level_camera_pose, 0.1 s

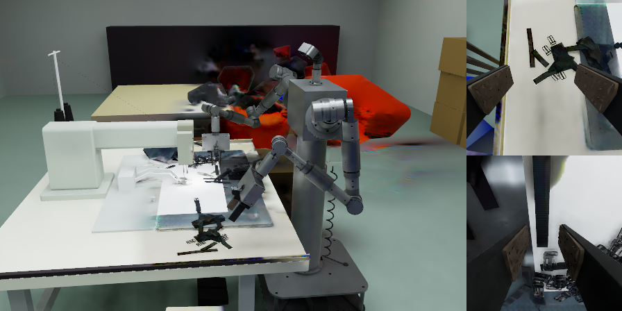R -95 812 2113, 0 100 0, -100 0 -9, 34. L -4 711 1346, -56 83 -4, -9 -1 100, 78. Camera 839, 0 34 94, 100 0 0
R476703778500600500400500491034 L499678586444583496491499600078

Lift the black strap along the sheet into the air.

R476704778500600500400500491033
